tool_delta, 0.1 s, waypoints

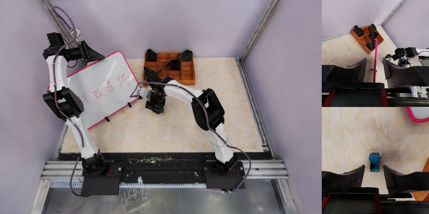R -44 825 451, -37 93 3, 15 2 99, 62. L -337 588 640, 86 20 47, 49 -61 -63, 53. Camera 860, -3 87 49, 100 3 0

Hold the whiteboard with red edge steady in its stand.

R500507515497502501491 L481497509503495500488
